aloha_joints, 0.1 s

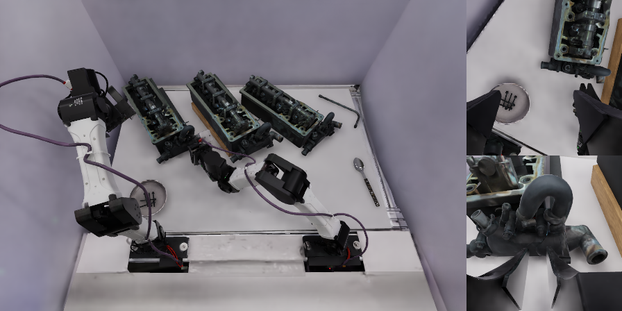R joints 60 138 82 53 26 10, 377 205 80, 83 55 -6, 54 -83 -16, 22. L joints 17 85 106 -73 -5 -25, 317 404 311, 55 26 -80, 63 -75 19, 86. Camera -169 40 963, 49 0 -87, -1 -100 -1
[0.298, 1.491, 1.844, -1.273, -0.080, -0.428, 0.99, 1.041, 2.411, 1.430, 0.930, 0.454, 0.167, 0.25]

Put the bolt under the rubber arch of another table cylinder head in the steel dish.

[0.298, 1.491, 1.844, -1.273, -0.080, -0.428, 0.99, 1.042, 2.407, 1.431, 0.923, 0.475, 0.167, 0.25]
